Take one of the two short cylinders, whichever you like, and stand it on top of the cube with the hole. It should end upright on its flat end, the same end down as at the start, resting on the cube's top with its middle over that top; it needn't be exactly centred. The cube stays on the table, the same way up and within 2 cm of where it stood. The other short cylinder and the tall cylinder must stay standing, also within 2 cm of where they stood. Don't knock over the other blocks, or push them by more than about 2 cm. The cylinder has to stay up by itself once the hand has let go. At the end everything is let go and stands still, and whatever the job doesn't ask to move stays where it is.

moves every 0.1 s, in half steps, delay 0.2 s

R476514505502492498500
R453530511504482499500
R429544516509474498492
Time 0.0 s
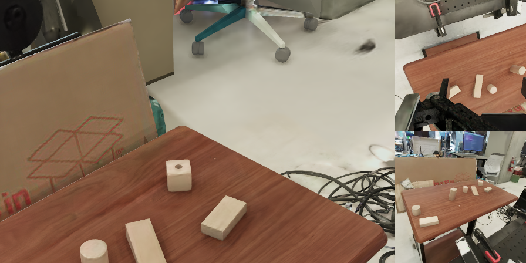C532 R533549367482596480417475451088e589454274

R414554523509470498492
R409558526511468498494
R427544526508474500500
R429542528508474500495
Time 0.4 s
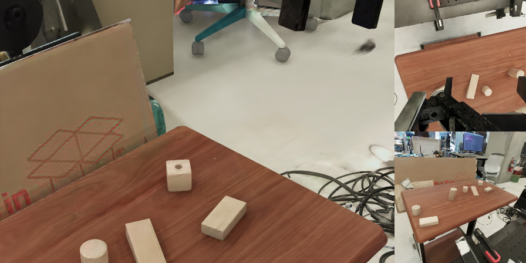C532 R523556368487597482424478439080e584454278

R429542528508474500495
R418546530508470502500
R432538525506476501500
R427544526506476501494
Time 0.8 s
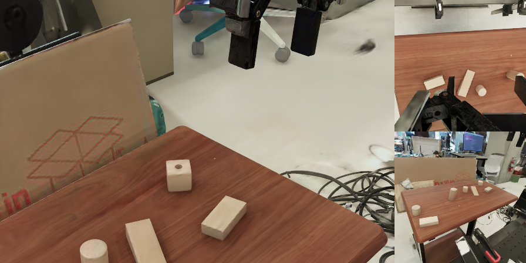C532 R513562370490598484432482429075e577454284

R425548527508474502494
R419552528510470502500
R432542525508476502500
R430548524506476499495
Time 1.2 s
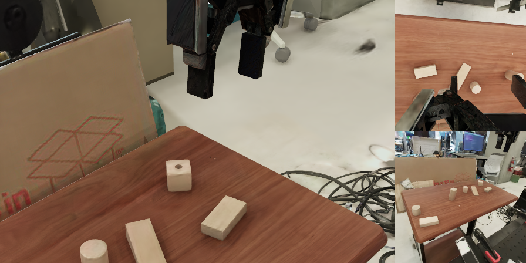C532 R504569372493599486442485420069e570456290

R429550526508474500495
R423558529508470500500
R436548526508474500500
R436554526508474500495
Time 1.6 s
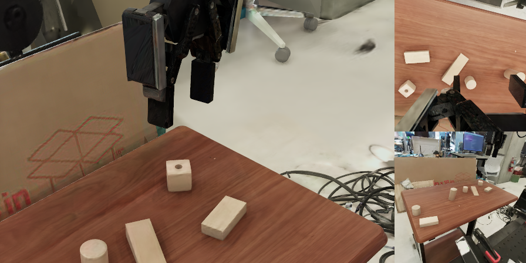C532 R495577374495599488452487413064e562459295

R437558528510472500495
R433566529511468498500
R444554525509474498500
R446560524511474498500
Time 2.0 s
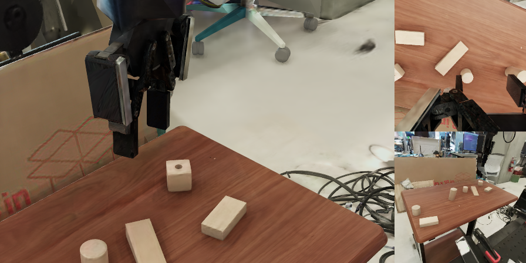C532 R486585376496599491463490408059e555463300

R448566526511472498500
R450568526511470498500
R454562523511474498500
R463556521509478498500
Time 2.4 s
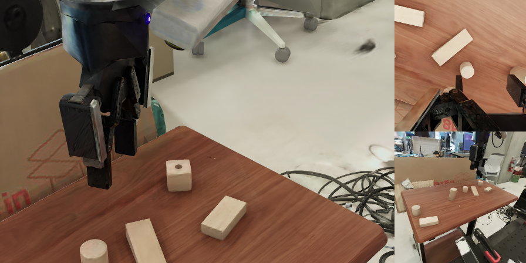C532 R480594377498600494475494403059e548468304

R472548519508480500500
R480538516508482500500
R485532515506484499500
R487524514506488499500
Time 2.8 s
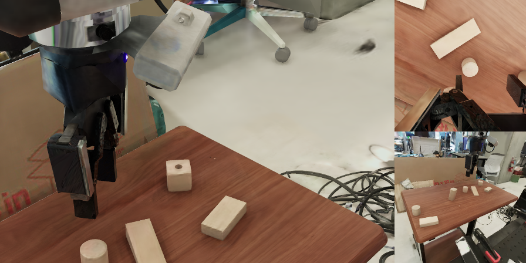C532 R476603378500600496484496401059e543472307

R485520513506488501500
R485518511506490501500
R488518510506490501500
R488520510506490501500
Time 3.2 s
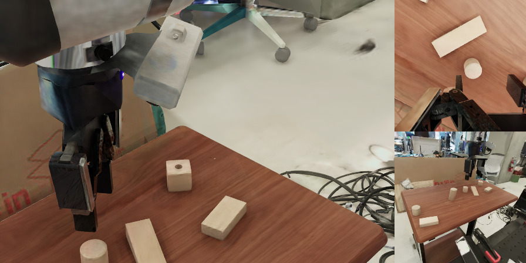C532 R475606379500600498488498401059e541474308

R488514510504492501500
R490510510504492501500
R490504510504494501500
R492500511504496501500
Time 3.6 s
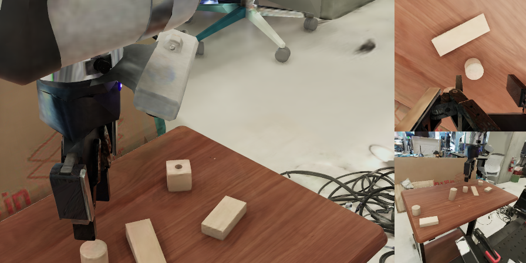C532 R474609379500600498491498400059e540476309

R492498509
R492498509
R494500507
R495502503
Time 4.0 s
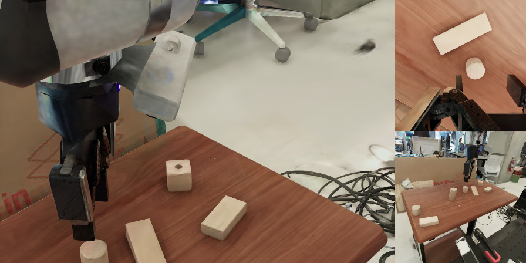C532 R474609380500600499492499400059e540476309

hold
hold
hold
hold
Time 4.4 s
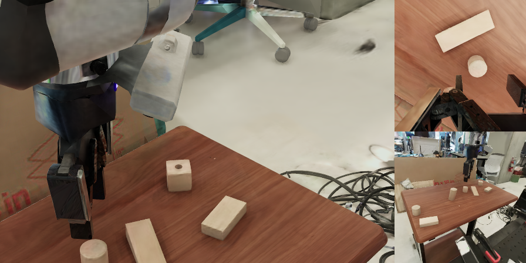C532 R473609380500600500492500400059e539476310

hold
R499522506502500500500
R498542510
R498548512504500503500
R498552508
R499546506
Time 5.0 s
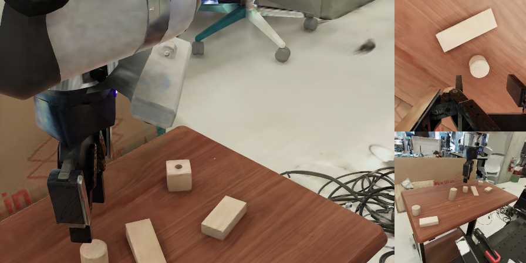C532 R473613381499600501493501400059e538478311

R500538502
R500530502
R500524502
R500520502
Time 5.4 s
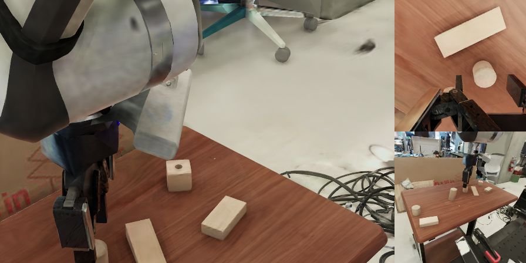C532 R473619381499600502493502400059e536481312

R500518500496500499500
R502518498
R505518497
R505514497
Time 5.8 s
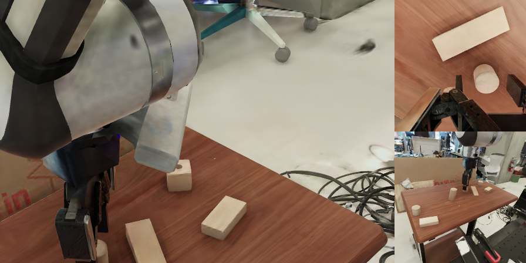C532 R473622381500600502493502400059e535483313

R503508496
hold
hold
hold
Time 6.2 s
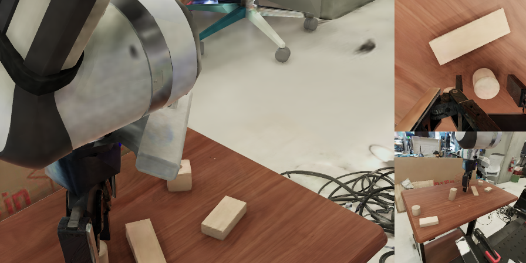C532 R474624381501600501494501400059e534484314

hold
R502500500496502501460
R502500500496502501460
R500500500498502502463
R500500498498502500474
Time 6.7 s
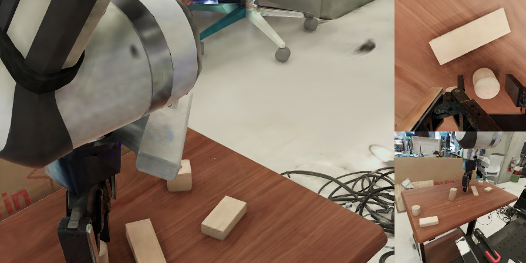C532 R474624381500600501493501400044e534484314

R499500496498500500484
R499500496498500500490
R503476495496500497490
R506452493496500497490
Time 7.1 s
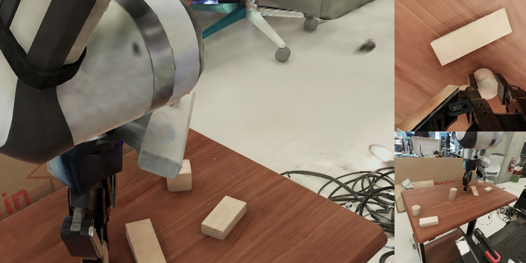C532 R474624381499600500493500400029e535483314

R514418513
R522390531500500500490
R538398555
R553418570
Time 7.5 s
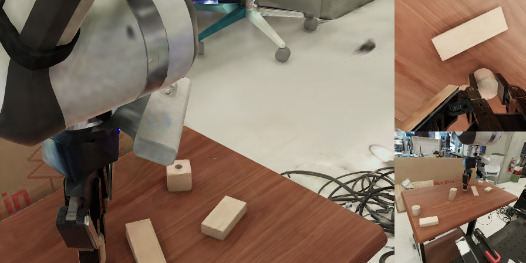C532 R473617382500600499493499400029e537482314

R557446569
R559470571
R556484573
R549488571
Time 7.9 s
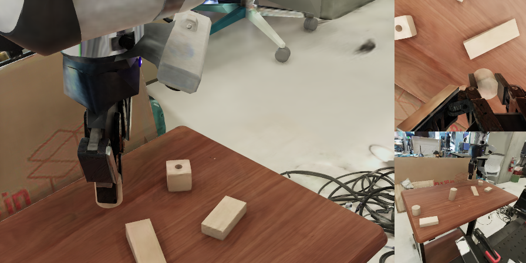C532 R480607393499600500493499400029e542478315

R547496577
R547504581
R543508578
R540520574
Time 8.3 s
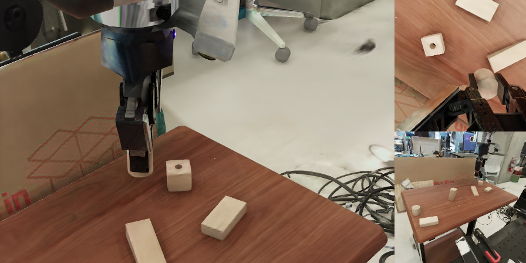C532 R487606404499600500493499400029e544480319

R534526564
R528530555
R523528546
R517522538
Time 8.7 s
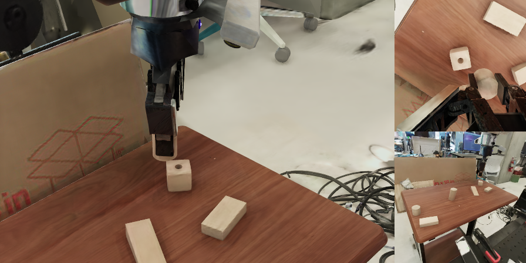C532 R493609413499600499493499400029e545484324

R511520527
R507518518
R504518511
R505518507
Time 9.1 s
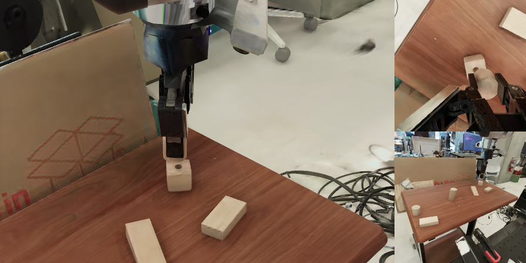C532 R495613417499600499493499400029e544488327

R505518507
R504518509
R504514509
R504508511
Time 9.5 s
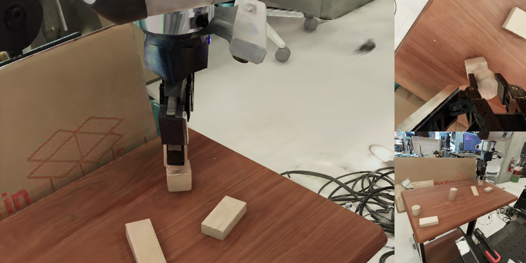C532 R495616417500600498493498400029e544490328

R504502511
R504500511
R504498511
R504498509
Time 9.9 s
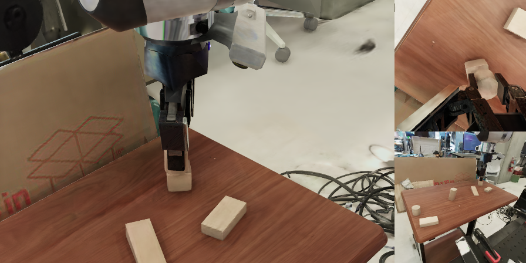C532 R495617417500600498493498400029e543491328

R504500509
R503500507
R501500504
hold
hold
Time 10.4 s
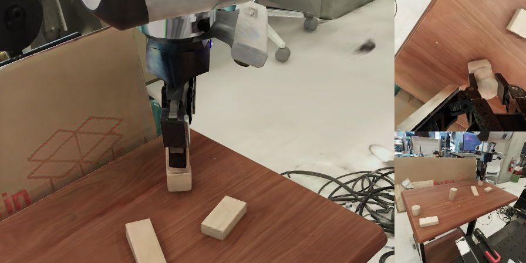C532 R495616418500600499493499400029e543491328

hold
hold
R500500498500500498530
R500502498500500498530
R500502498500500498528
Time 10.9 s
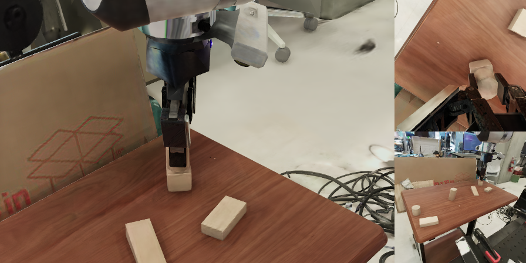C532 R495616418500600499493499400030e543491328

R500502498500500500518
R502500500500500500508
hold
R503474496
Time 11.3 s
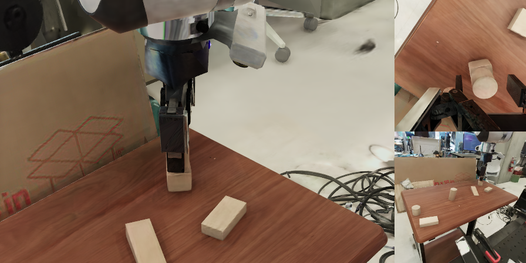C532 R495617418500600499493499400059e543490328

R503446495498500500500
R503402496
R503362496500500500500
R504382491
R507418485
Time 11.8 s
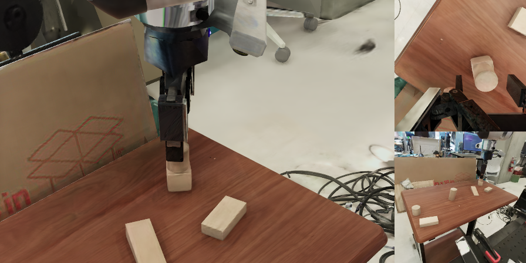C532 R494609420499600501493501400059e544488327

R512462482
R514490480495500495500
R516500481495500493500
R513498484
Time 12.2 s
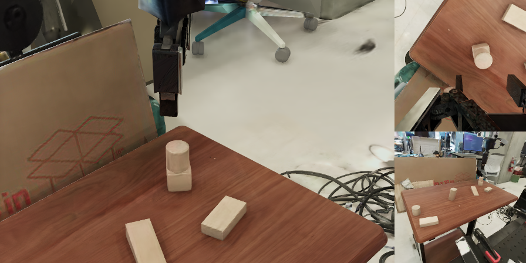C532 R494599420498600501493501400059e546483324

R508492491
R503490495
R501490496
R500492498
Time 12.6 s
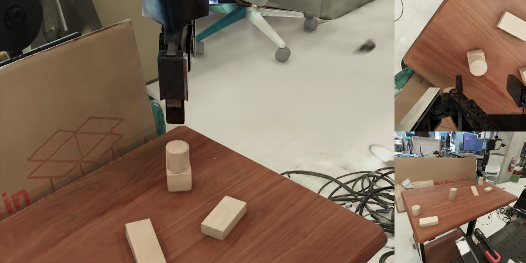C532 R495599418500600500494500400059e546483324

hold
hold
hold
R500504502
